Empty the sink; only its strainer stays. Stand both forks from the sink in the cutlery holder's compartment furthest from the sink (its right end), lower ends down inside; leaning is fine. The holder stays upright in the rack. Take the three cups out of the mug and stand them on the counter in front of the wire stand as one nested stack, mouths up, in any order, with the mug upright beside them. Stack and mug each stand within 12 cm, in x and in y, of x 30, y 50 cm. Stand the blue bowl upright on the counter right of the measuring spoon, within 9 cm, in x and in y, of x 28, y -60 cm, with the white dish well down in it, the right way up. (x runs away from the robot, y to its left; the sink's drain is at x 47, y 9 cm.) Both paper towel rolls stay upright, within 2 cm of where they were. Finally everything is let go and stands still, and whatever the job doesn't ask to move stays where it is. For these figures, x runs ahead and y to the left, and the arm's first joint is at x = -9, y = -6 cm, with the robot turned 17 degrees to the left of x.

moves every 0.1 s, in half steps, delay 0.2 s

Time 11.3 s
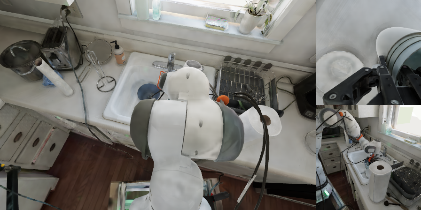C563 R532710355492599493408490461010e512571270

R427356469511506502490
R444386477509506499490
R466414484506506498490
R488440493503506498490
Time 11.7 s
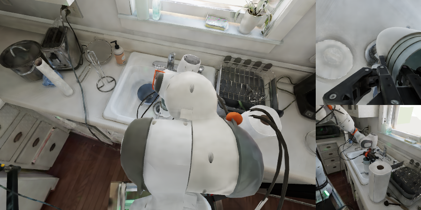C563 R522695352490599499409490460010e511564257

R504458499501506497490
R509466506499506496490
R509466511499506496490
R508466512501506497490
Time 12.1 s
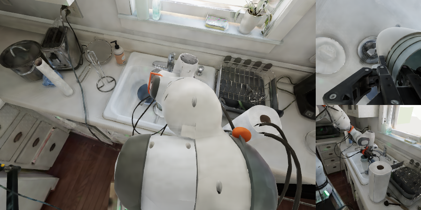C563 R518690349489599500409490460010e510561250

R503468512
R501478512
R498490508
R499502506
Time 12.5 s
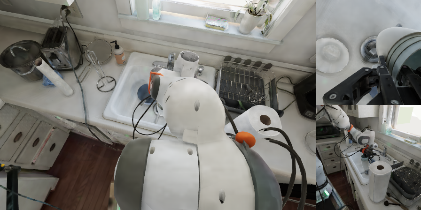C563 R520686350491600501408492462010e511560248

R499508503
R501510502
R502510503
R502508503
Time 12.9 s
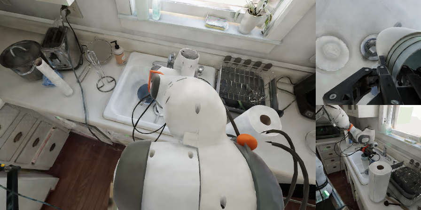C563 R519684351491600501408492462010e511560247

R502508503
R502504503
R502502506
R502500506
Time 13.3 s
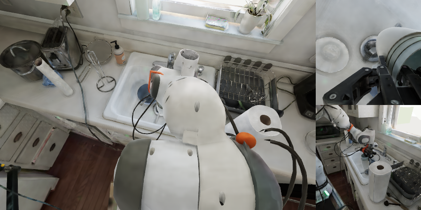C563 R519685350491600500408492462010e511560248

R501498504
hold
hold
hold
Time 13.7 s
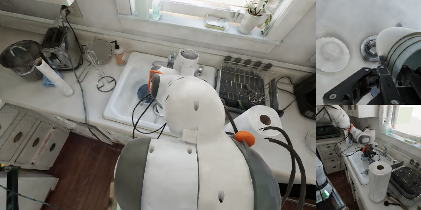C563 R519685351491600500408492462010e510560248

hold
R477486501
R452472503502502499490
R426458504502504499490
R409448500502506499490
R403440495500508500490
R429452487498506501490
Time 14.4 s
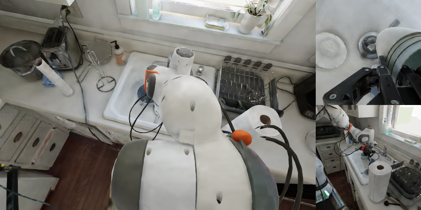C563 R514683353492600502407493463010e510560248

R434452484498506501490
R434452484498506501490
R425448485497508499490
R435456485497506499490
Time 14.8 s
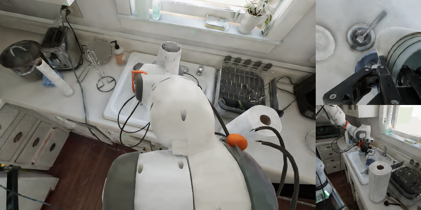C563 R502677354491600503407493465010e508559245

R429454487497506499490
R426454487497506499490
R419452487497508499490
R435458485497506499490
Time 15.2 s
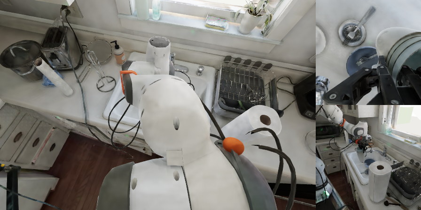C563 R491672353491600503406493467010e507558242

R432458485497506499490
R430458484497506499490
R420456484497506499490
R432462485497506499490
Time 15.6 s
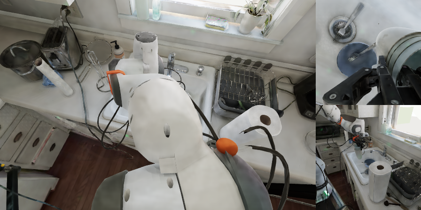C563 R480667353491600503405493469010e506558241

R430462484497506499490
R427462484496506498490
R420462484496506498490
R432468485496506498490
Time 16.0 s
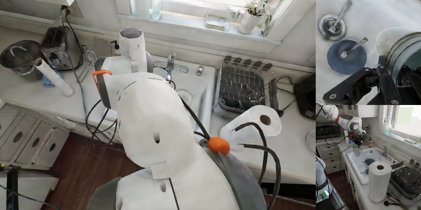C563 R469663352491600503404492471010e504558240

R428470485496506498490
R426474487496506498490
R417474488496506498490
R430480492496504498490
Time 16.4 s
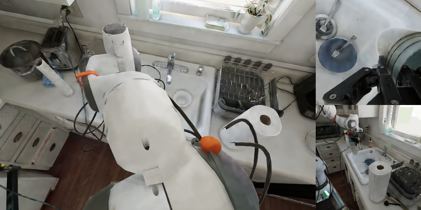C563 R458658351491600503404492474010e502558240

R425482492494504499490
R421482493494506499490
R413482493494506499490
R427484495494506499490
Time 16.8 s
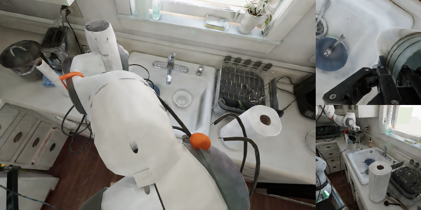C563 R447655349491600503403492475010e501559241

R423486493494506499490
R419486494493506497490
R409486493493506497490
R425488495494504499490
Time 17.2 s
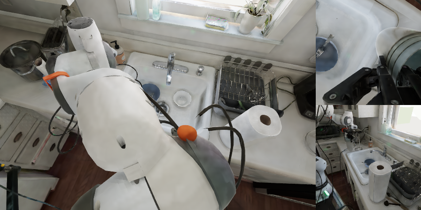C563 R435653347491600502403491477010e498559243

R420492495494504499490
R417494498494506499490
R408494496494506499490
R422494499496504498490
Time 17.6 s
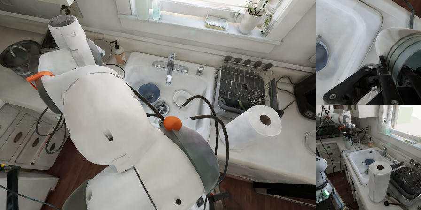C563 R423651346490600501403491479010e494561247

R418498499496504498490
R415500502496506498490
R406502503494506499490
R422502502494506499490
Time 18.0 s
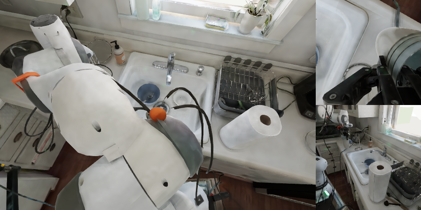C563 R412651345490600501402491481010e490563251

R418508504494506499490
R413512507494506499490
R405514508494506499490
R419512508494506499490
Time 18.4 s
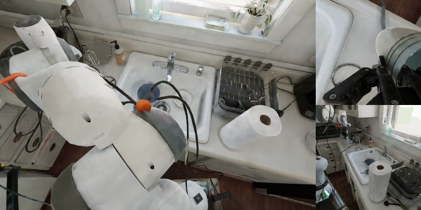C563 R400651345490600500402490483010e485566255

R421522507497504499490
R429530509497504499490
R433534508
R450524507
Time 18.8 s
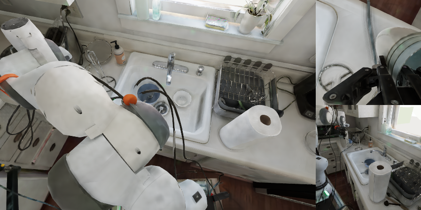C563 R389654345490600499402490485010e479571261

R466528506
R480528506
R487528506
R489522505
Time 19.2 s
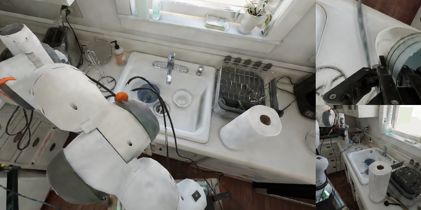C563 R383659346491600498401491486010e475575264

R487520506
R488518503
R488520503
R489518502
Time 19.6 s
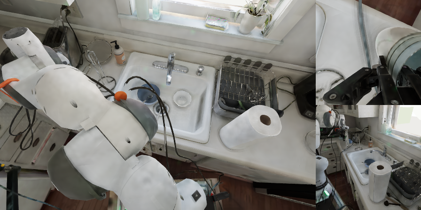C563 R383663346492600498401492486010e474576265

R491518501
R493518500
R493514500
R493510497
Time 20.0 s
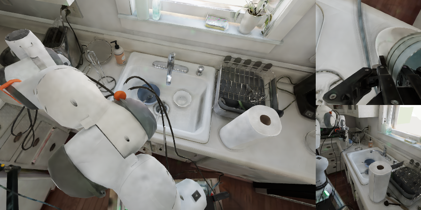C563 R383665346492600498401491486010e474577266

R493506497
R495506496
R495506496
R495506496
R495506496499502503525
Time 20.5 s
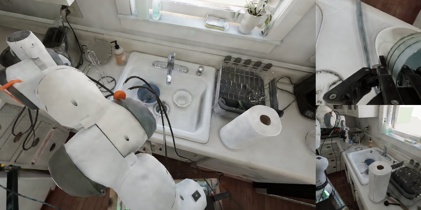C563 R382666347491600498401491486010e474578266

R498504494498502501525
R501504494498502501525
R503506493497502499516
R507506496497500499508
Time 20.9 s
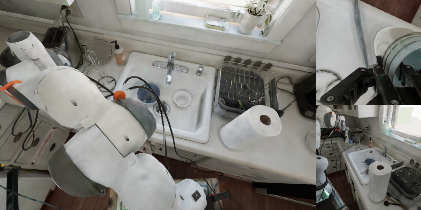C563 R381666347490600499401490487023e474577266

R509506496
R509506496
R508506497
R505502497
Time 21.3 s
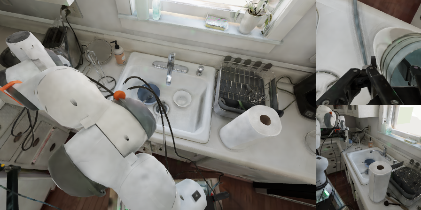C563 R381666347490599498401490487036e474577266

hold
hold
hold
hold
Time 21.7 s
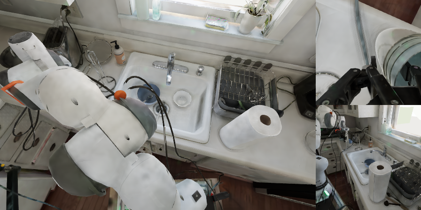C563 R382667347490600498401490488036e474577266

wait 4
R502492499
R502484499
R503480498498500501500
R505478497
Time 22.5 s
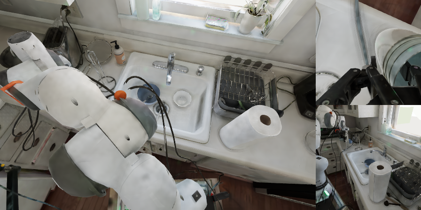C563 R382666346490600498401490487036e474577266

R505480497497500502500
R505484497
R505490497496500501464
R504496495497500499464
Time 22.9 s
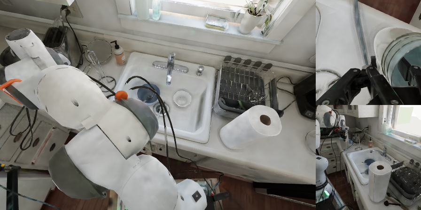C563 R382664347489599498401489487036e475576265

R504498495497500499467
R501500494497500499477
R501498494497500499486
R502498496497500499493
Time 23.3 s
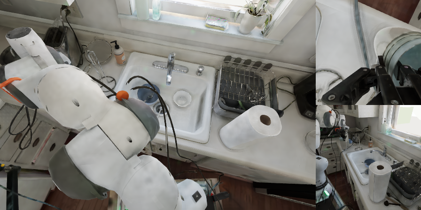C563 R382663347488599498401488488011e475576265

R501498497499500498493
R502498499499500498493
hold
hold
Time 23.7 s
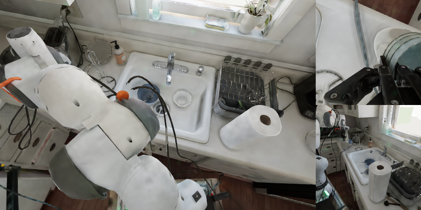C563 R382663346488599497401488488007e475576265

hold
hold
R498486504
R498472504
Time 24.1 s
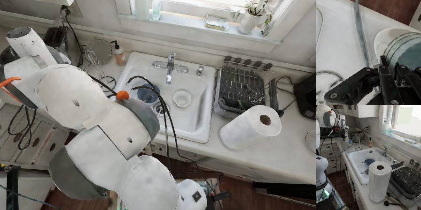C563 R383663346489599497401489488007e475576265

R496446505
R494424506
R494390506
R494366509
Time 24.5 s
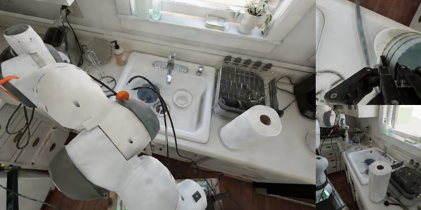C563 R383659345490599496401489488007e476575265

R492348510
R489340512
R517362525
R543388539
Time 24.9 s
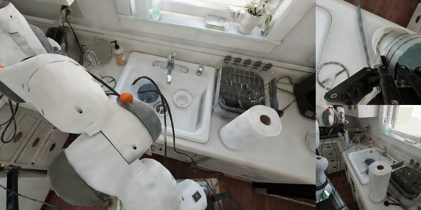C563 R384641345490599496401490487007e477574263

R537434538
R522470533
R503492522
R491502516
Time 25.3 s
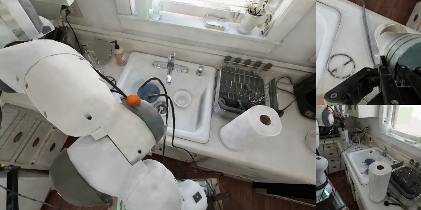C563 R390624347490599496401490487007e478573263

R487502513
R486502514
R486502514
R487502513
R488502511
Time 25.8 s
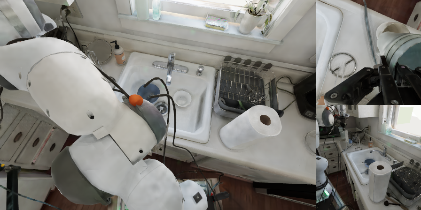C563 R391623348490599496401489488007e478573264

R491500508
R494498506
R498498504
hold
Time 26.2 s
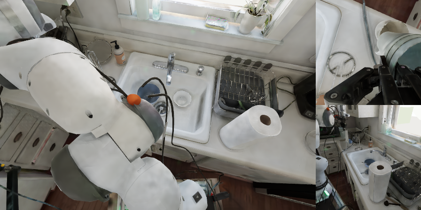C563 R390624349489599496401489488007e477574265

hold
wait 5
R526514507
R549526516
R572542522502500499493
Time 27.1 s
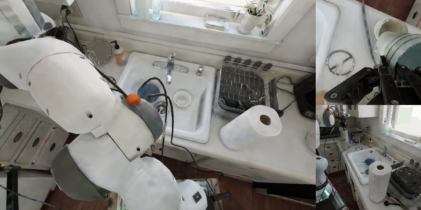C563 R390623350489599497401489488007e477575265

R588552521
R596554515
R578538501
R570544494
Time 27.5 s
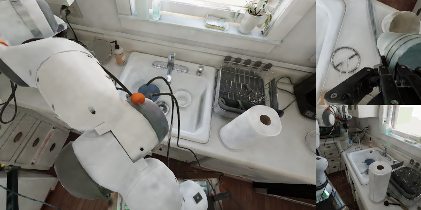C563 R397629356489599498401489488007e480573265

R565552493
R568566493
R559556492
R553564489
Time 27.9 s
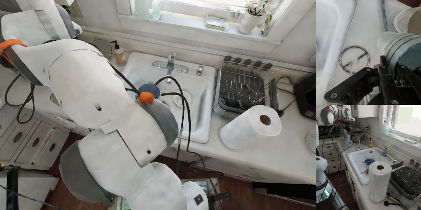C563 R405636359489599498401489489007e484571263

R544570487
R542582487499498503493
R535566484
R531570482
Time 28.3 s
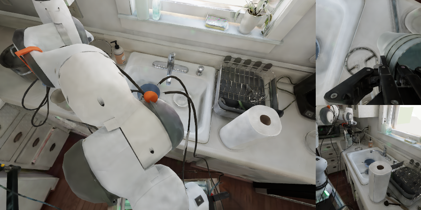C563 R411647361489599498401489489007e486570263

R524568482499496503493
R518566481
R516550480
R513544484
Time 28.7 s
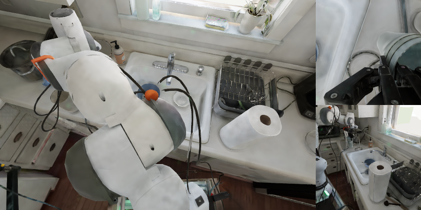C563 R414658362488599498401488489007e486570263

R510538486
R508538487
R507534488
R507530488
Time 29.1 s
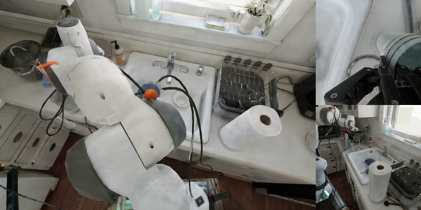C563 R415664361488599498401488488007e486570264

R506526491
R506524491
R506522491
R505522489
